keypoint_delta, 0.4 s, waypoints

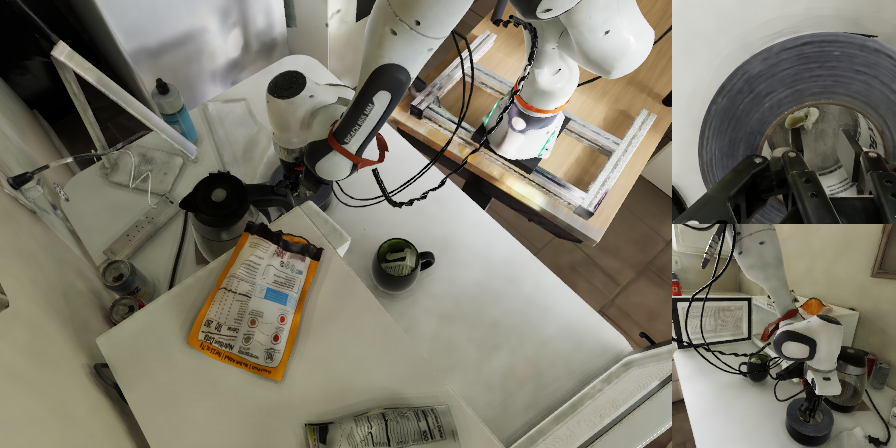R -82 895 550, 0 100 0, -59 0 -81, 32. Camera 922, 0 89 45, 100 0 0

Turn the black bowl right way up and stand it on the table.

R503436508506500494494500505
